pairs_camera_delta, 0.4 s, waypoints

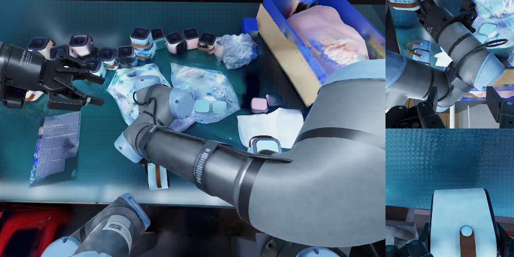R -123 145 691, 3 91 41, 99 -7 9, 71. L -221 -90 468, 75 18 64, -18 -87 45, 59. Camera 768, -1 -45 -89

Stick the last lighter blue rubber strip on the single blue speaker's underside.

R: position x=+0 y=+4 z=+9 rotation rx=-0.8 ry=+1.8 rz=-1.0 grip=-17 | L: position x=+0 y=+0 z=-1 rotation rx=-0.1 ry=+0.4 rz=+0.4 grip=+1
